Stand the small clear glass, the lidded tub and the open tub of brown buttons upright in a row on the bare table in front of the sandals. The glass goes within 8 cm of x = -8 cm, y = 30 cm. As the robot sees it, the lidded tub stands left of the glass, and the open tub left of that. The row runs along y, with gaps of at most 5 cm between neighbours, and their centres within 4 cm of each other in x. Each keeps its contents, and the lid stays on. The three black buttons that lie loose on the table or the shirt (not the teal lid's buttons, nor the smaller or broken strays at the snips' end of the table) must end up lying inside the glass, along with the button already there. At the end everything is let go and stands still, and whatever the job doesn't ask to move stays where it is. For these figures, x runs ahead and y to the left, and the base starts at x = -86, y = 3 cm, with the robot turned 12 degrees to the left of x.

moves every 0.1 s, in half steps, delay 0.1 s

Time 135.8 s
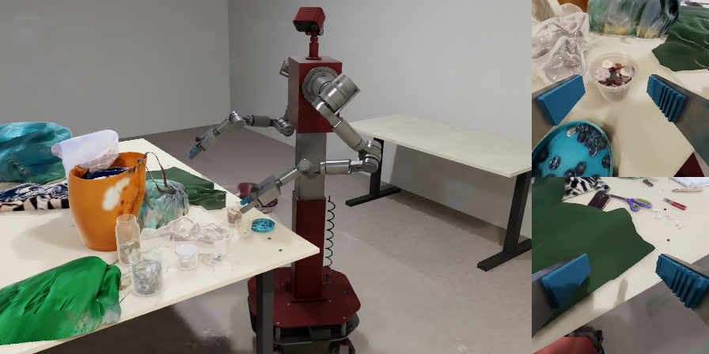C520 R400690840425565491488500599074e519653861 L473700692418557496496501600074e598647680 E551547

L486520497e481512488
L486518500e480512487
L484518501
L483518499
L483518499
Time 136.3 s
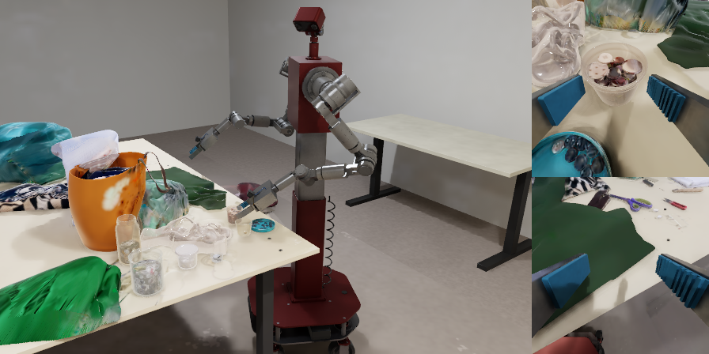C520 R400690840425565491488500599074e519653861 L469706692418557496496501600074e593650678 E551547

L481516500
L480516498
L485510498
L490506499
L494504499502500499480
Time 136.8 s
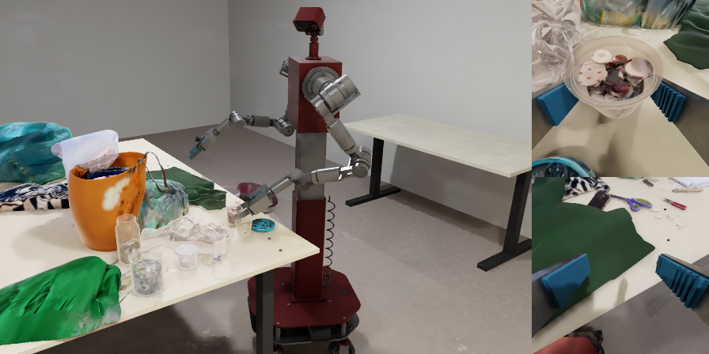C520 R400690840425565491488500599074e519653861 L465709691418557496496501600074e589652678 E551547

L496502498502500499480e492504486
L497500499500500500493
L498496501498500501493
L502486499500500500493
L502476496
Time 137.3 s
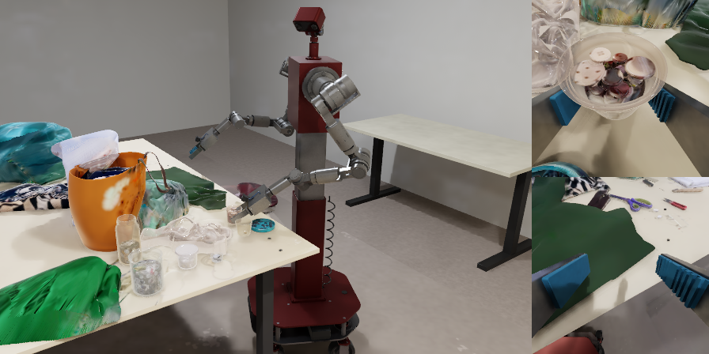C520 R400690840425565491488500599074e519653861 L464708691418557496496501600062e589652676 E551547

L507460484
L512448474
L517442466
L518438456
L521438454
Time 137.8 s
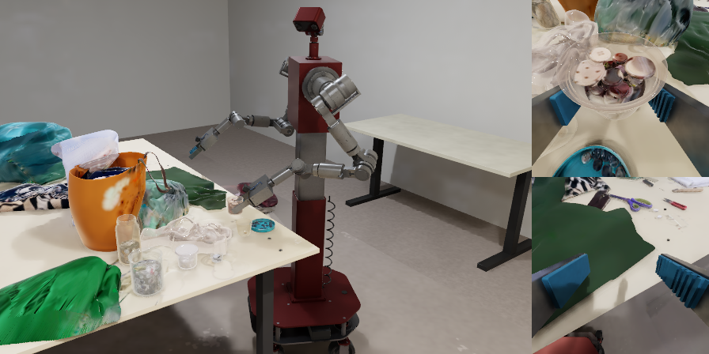C520 R400690840425565491488500599074e519653861 L467693683418557496495501600062e589650664 E551547

L522438451
L513466471
L506494487493504500490e473486437
Le504502507
hold
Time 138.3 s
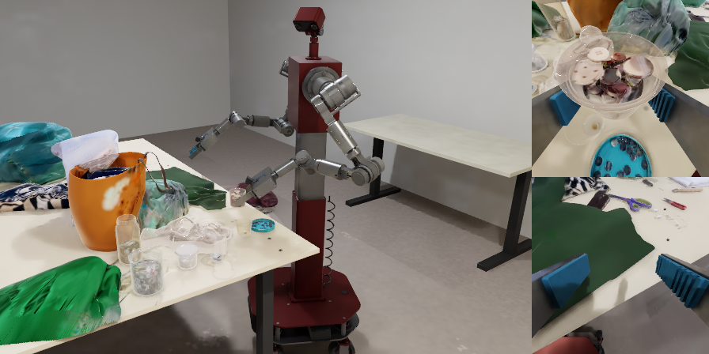C520 R400690840425565491488500599074e519653861 L470685677418557496496501600062e584646642 E551547

hold
hold
L496504482500492500490e494504501
L486516429498468501490e496512524
L488530364498440501490e502522556
L509542318499418503490e502526579
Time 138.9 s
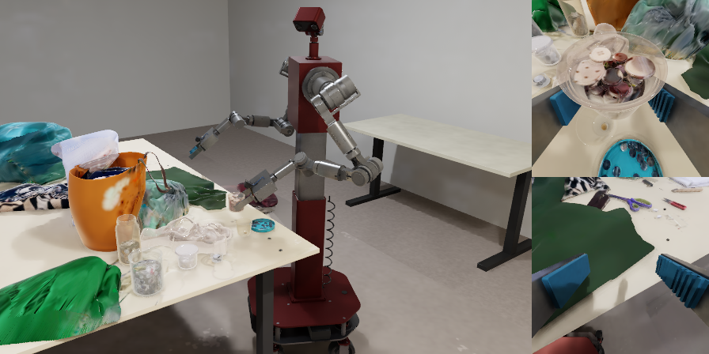C520 R400690840425565491488500599074e519653861 L468688666420557482478501598061e584648647 E551547

L548552301501406502490e499526593
L588558313500404500490e494522596
L617560352501412497490e491514591
L615552400501430497490e492508574
L579532446499458498490e495504545
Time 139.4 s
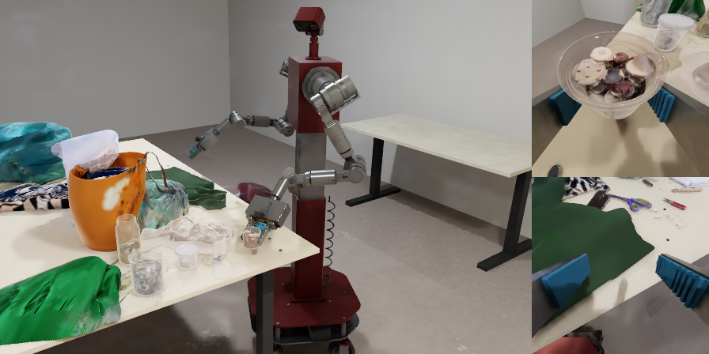C520 R400690840425565491488500599074e519653861 L492704618464557426410501544061e583653669 E551547

L532510483499486498490e499500517
L504502500
hold
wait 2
L500508500
L498516501503498501490
